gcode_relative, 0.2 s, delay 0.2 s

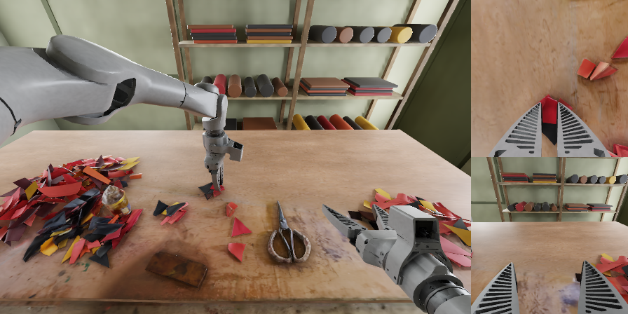R 216 -276 162, 93 -4 -36, -3 -100 3, 119. L 449 94 27, 1 0 -100, -98 22 -1, 27. Base. Camera -113 25 568, 81 0 -58, 0 -100 0

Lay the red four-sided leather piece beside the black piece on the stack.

T2 G91 G1 X-1.2 Y-0.9 Z-0.5 A-0.1 B0.2 C-0.1 S25.1
